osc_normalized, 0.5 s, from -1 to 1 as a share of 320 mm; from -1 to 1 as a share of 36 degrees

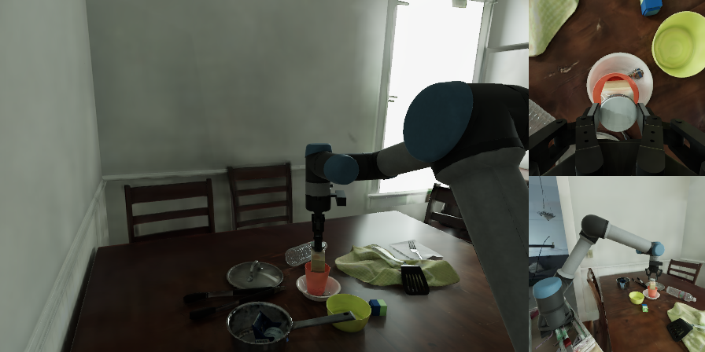R 651 -285 169, -6 0 -100, -50 87 3, 42. Camera 196 566 593, 60 -77 -22, -78 -62 2

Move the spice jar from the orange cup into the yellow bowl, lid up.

[-0.010, 0.001, 0.078, -0.002, -0.045, 0.000, 0.96]
